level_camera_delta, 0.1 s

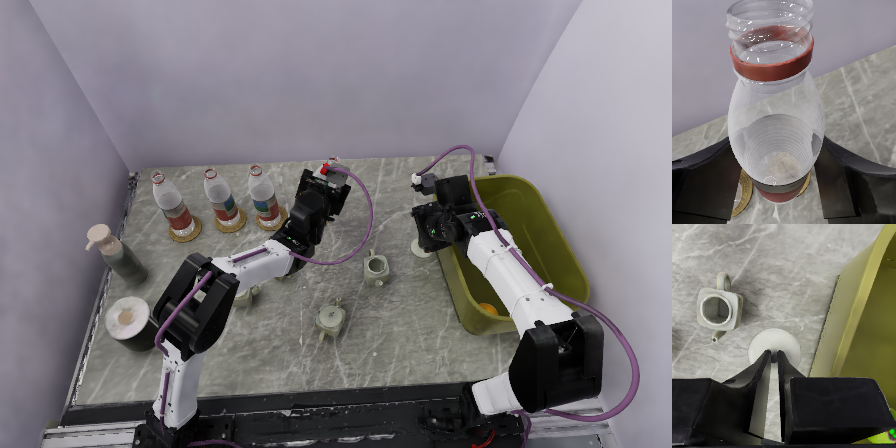R 200 778 493, -22 80 56, 93 0 37, 7. L -30 753 646, 21 5 98, 94 27 -21, 61. Camera 955, 0 82 57, 100 0 0

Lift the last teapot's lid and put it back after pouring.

R490504500501498500493 L475497532497481476495
